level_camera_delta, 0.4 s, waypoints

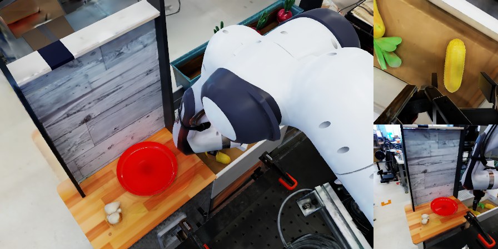R 101 956 562, 6 100 5, -36 7 -93, 58. Camera 1038, 0 83 57, 100 0 0

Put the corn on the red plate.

R502549501500495500501
